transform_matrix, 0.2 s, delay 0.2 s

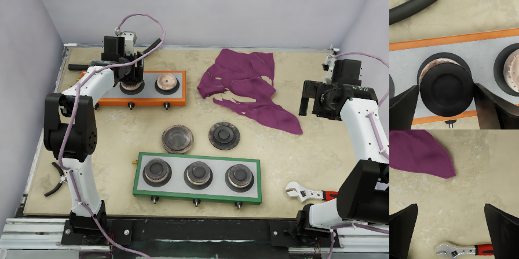R 337 -355 163, 54 -8 -84, -15 -99 0, 87. L 525 250 109, 72 -9 -69, -10 -99 2, 69. Camera -175 32 962, 49 -1 -87, 1 -100 1
right matrix: 0.830 -0.153 0.536 0.337 -0.129 -0.988 -0.082 -0.355 0.542 -0.002 -0.840 0.163; gripper: 0.087
left matrix: 0.688 -0.101 0.719 0.525 -0.055 -0.995 -0.087 0.250 0.724 0.020 -0.690 0.109; gripper: 0.069

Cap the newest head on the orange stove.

right matrix: 0.830 -0.153 0.536 0.337 -0.130 -0.988 -0.082 -0.355 0.542 -0.002 -0.840 0.163; gripper: 0.088
left matrix: 0.679 -0.114 0.726 0.521 -0.077 -0.993 -0.084 0.254 0.730 0.002 -0.683 0.110; gripper: 0.057
